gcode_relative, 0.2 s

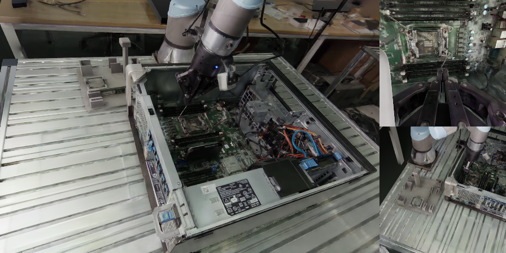R 300 -79 95, -8 -16 -98, -2 -99 16, 0. Camera 699 -318 486, -56 38 -73, 36 91 20

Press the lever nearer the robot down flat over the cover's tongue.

G91 G1 X1.7 Y7.2 Z-7.4 A1.5 B-0.5 C0.0 S0.0
